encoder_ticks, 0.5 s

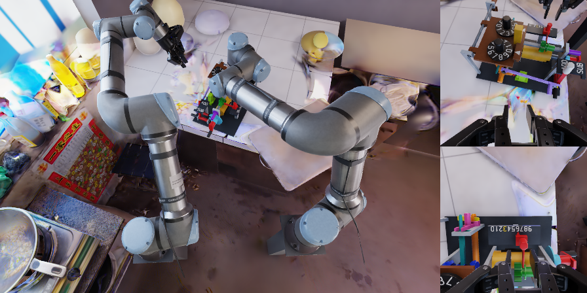R joints -56 -113 -84 -73 90 -209, 610 -67 180, 0 0 -100, -89 46 0, 31. L joints -82 -139 -35 -107 64 117, 789 172 233, -12 -46 -88, -96 27 -1, 30. Camera -122 18 1068, 47 0 -89, -4 -100 -2
1407,757,1094,1222,3070,-335,31,1119,461,1651,825,2781,3374,30

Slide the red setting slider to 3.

1410,762,1077,1233,3070,-332,32,1119,461,1651,825,2781,3374,29
